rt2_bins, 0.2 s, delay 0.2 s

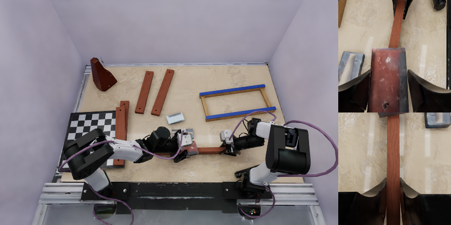R 178 -216 31, 1 83 -55, 100 0 3, 20. L 175 -56 63, 17 -88 -45, -98 -18 -2, 63. Camera -159 -1 963, 51 2 -86, 0 -100 -3

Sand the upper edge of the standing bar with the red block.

0 128 128 128 128 128 128 255 129 108 127 128 127 125 192
